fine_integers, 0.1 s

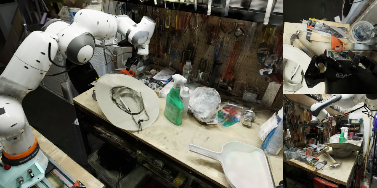R 731 33 110, -5 37 -93, 100 8 -2, 88. Camera -127 -695 693, 65 49 -58, 60 -80 0
73130,3260,11008,-19230,-20715,-3470,8800

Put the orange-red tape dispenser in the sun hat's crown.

73849,3956,9924,-19134,-20541,-3479,8800
